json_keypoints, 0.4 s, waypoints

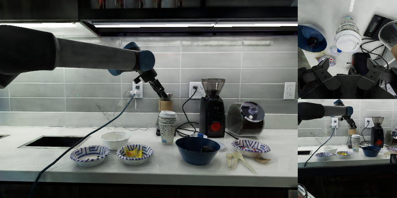R 836 268 244, 53 -22 -82, 38 93 0, 85. Camera 340 -415 319, 51 85 -10, 86 -51 0
{"arm": {"points": [772.3, 294.1, 342.9, 815.9, 219.8, 244.3, 855.2, 316.9, 244.1]}}

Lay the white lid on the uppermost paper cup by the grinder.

{"done": true}
